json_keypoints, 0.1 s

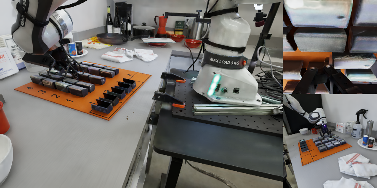R 615 31 30, -3 -38 -93, 100 -9 0, 65. Camera 94 594 350, 25 -83 -50, -95 -32 5
{"arm": {"points": [619.2, 75.6, 140.7, 573.2, 34.3, 29.5, 657.4, 26.8, 29.6]}}

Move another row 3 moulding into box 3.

{"arm": {"points": [620.3, 74.8, 142.0, 580.7, 33.1, 30.7, 652.2, 27.0, 30.7]}}
